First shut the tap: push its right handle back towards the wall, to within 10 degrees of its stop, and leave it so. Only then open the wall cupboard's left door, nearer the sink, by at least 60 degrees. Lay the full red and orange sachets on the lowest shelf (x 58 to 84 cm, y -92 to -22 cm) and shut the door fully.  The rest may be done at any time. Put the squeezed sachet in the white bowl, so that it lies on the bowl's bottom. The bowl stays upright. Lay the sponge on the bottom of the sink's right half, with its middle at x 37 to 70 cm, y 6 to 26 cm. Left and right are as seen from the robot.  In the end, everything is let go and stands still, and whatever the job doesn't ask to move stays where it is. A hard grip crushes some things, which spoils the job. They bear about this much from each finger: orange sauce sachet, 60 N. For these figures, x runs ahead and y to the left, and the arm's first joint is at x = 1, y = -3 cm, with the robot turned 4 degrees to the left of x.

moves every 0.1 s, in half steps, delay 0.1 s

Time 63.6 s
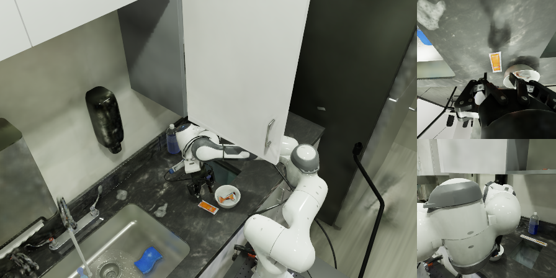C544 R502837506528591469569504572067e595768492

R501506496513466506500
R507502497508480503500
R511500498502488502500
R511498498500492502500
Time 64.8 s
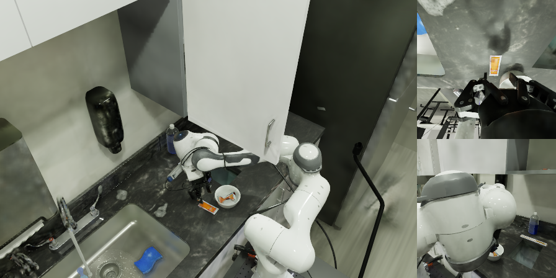C544 R502838506529594482554499584067e597764491

R497500493
R499500496
hold
hold
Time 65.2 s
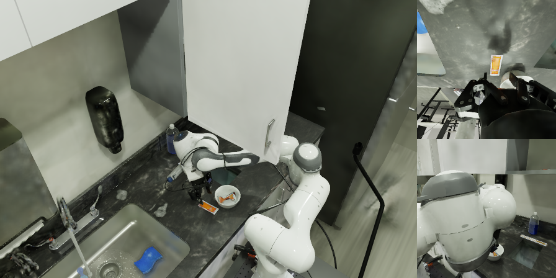C544 R502838505529594481554500584067e597764491

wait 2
R497514504
R495530503
R495550503500498500500
R495562505
R494562509
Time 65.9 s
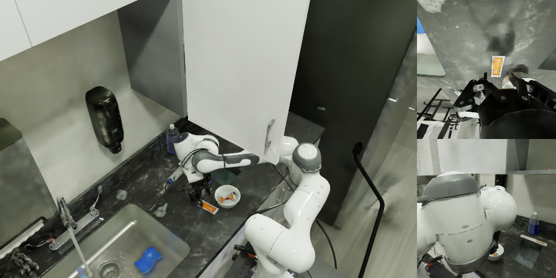C544 R502842504529593479555502583067e597765491

R492558509e491516506
R490544508504496501500e493512505
R490532508504496501500
R492520511506496501500
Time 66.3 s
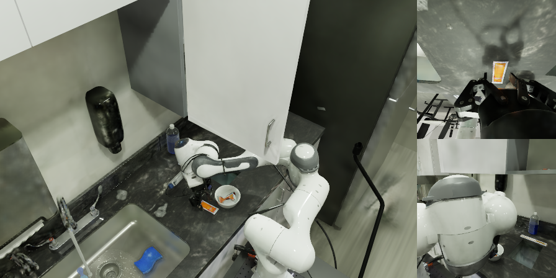C544 R502850504529593478556502583067e596767492

R494512513506494501500
R494508513506494501500
R494508513506494501500
R494508513506496501500
R494508513506496501500
